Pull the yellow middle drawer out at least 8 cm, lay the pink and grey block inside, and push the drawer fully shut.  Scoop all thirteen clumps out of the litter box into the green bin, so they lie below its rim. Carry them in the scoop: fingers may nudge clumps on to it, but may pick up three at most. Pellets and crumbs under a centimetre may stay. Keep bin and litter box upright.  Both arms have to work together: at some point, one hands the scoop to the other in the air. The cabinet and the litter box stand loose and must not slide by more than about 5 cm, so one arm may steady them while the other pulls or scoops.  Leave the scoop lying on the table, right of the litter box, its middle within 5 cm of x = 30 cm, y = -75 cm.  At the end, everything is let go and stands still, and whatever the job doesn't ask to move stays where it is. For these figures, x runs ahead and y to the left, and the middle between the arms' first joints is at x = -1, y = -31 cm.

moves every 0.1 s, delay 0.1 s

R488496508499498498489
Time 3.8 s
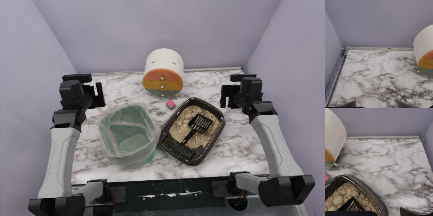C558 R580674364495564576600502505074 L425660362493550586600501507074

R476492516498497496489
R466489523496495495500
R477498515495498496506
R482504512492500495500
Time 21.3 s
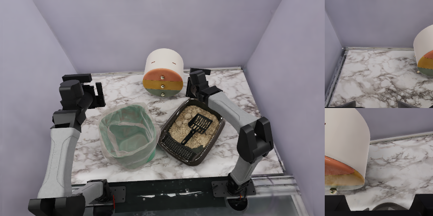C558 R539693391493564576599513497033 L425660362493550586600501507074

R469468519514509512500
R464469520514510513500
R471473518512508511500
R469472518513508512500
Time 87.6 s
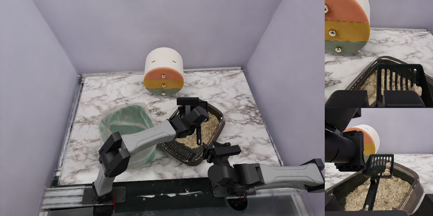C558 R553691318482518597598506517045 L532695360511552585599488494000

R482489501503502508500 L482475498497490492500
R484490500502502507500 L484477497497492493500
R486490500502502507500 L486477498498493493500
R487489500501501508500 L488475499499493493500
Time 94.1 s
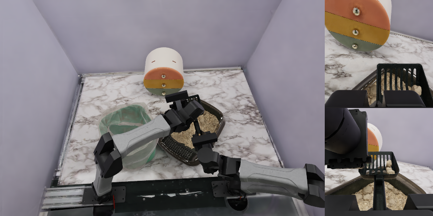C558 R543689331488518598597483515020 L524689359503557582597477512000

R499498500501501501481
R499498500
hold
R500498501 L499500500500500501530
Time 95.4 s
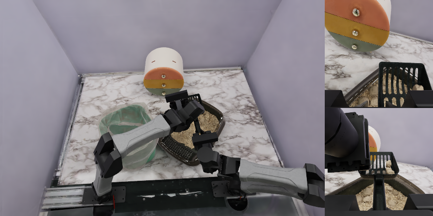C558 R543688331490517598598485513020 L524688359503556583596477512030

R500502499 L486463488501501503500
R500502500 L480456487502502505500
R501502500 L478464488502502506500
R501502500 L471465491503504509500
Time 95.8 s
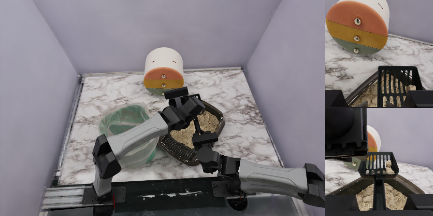C558 R543688331490517598598485513020 L522679357503556583597479511030

R501502500 L467467493503506511500
R501502500 L463466495503507514500
R501502500 L472474496503505510500
R495485493498493501490 L463471498503505511500
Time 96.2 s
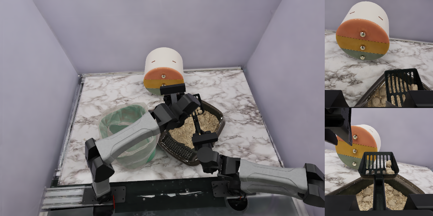C558 R543688331490517598598484513020 L515669355503554584599487504030

R490468486497486503490 L453470497503505512500
R487457484497482505490 L445474497502503511500
R485453484497482506490 L443480496501501509500
R486463486496483503490 L449491494499500508500
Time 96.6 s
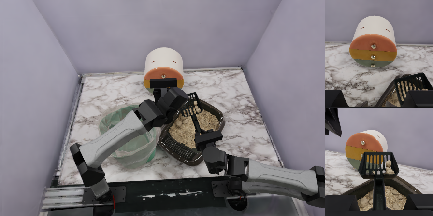C558 R541679328478517596597490524020 L502658355501550587600495502030

R486473486496483499490 L454501494497499507500
R486475486496483499490 L456507495496498505500
R487472486496482500490 L455509495496498504500
R490478489497487500490 L468507495497499502500
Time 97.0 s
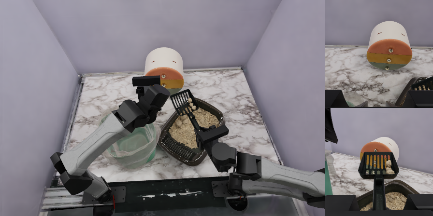C558 R537669325464519591592493538020 L486655354495550587600499506030

R490477490498487501490 L469504494498499501500
R489477491498487501490 L468503495498499501500
R488472490497485502490 L460505495497498501500
R490476493498488502490 L470504497
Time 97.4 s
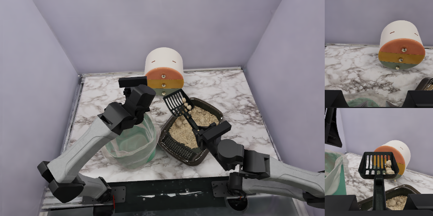C558 R534662322452521585587495550020 L474654352491550586600501510030

R487479491498488502490 L471503496498499500500
R484484490498486501490 L469505496497499500500
R482481489498485501490 L462507496497498501500
R487482492499489502490 L471505496
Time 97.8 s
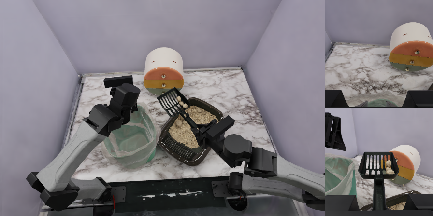C558 R531655320442520579581499559020 L462653352487551585599500515030

R483486491499489502490 L473504495498500500500
R480490489499488501490 L471505496497500500500
R476490488500486501490 L462507497497499500500
R482488490500489503490 L473506497
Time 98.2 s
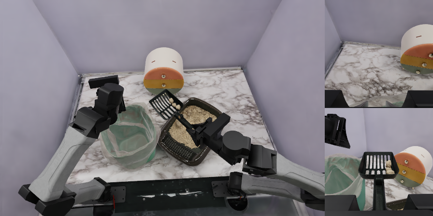C558 R526653319435522573574499567020 L449652350482551584598500520030

R481488489501489504490 L476505497498501500500
R476487488501489505490 L475503498498501500500
R470488486502488505490 L465505499498499500500
R475488489502490505490 L475505499
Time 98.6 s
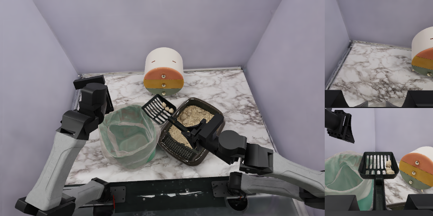C558 R521654316428524566567499574020 L438652349478552583597501525030

R476488488502491505490 L477504499499502500500
R475490487502491506490 L476502500499502500500
R471493485501490505490 L465503501499500500500
R477494489501492505490 L477503501
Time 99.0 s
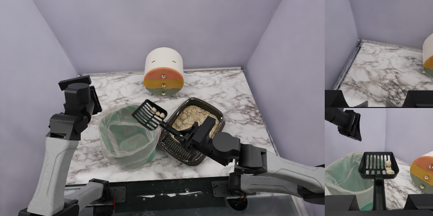C558 R514654312422523559560499580020 L426652347474553581595502530030

R477498488501493504490 L478502501500503499500
R475501486501492504490 L477501502500503499500
R472504484501491503490 L468501503500501499500
R477505488500493502490 L477500503
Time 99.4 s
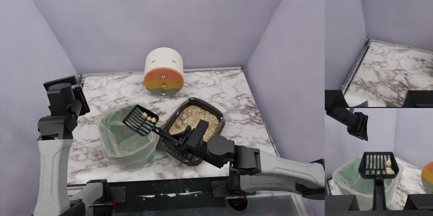C558 R507655308417521552553500585020 L414652346470554579594502535030

R486501493500496502490 L484499505501503500500
R492497496500498503490 L487498507501504500500
R495495498500499504490 L486498507501503499500
R496496498500499503490 L485497507
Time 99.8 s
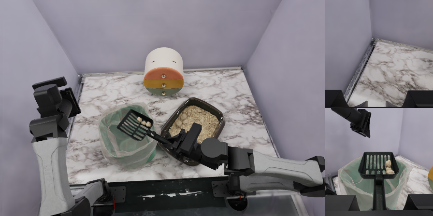C558 R503656306416522549550499586020 L406652345468555577593502536030

R496497498 L489496507502502500500
R496498498 L493496507502502500500
R497499498 L494496507502502500500
R498500499 L493496507
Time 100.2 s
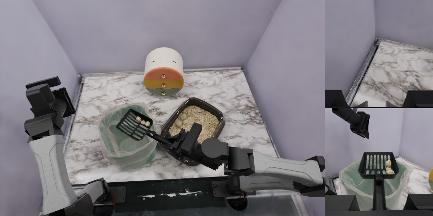C558 R503655305415520549550500587020 L402652344468556577593502537030

R498501499 L492496506
L492496506
L495496506
L498497507503502500500
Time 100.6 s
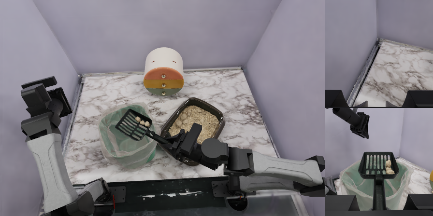C558 R502655305415520549550500587020 L399652344467556576592502538030

L501498507
L500498507
L500498506
L501499505
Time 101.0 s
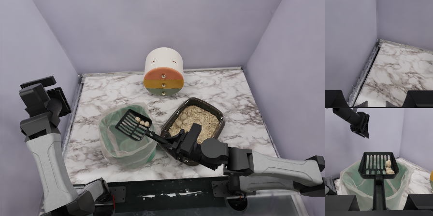C558 R502655305415520548549500587020 L398651345467555577593502538030

L500500504
L500501503
L500502502
L500504501
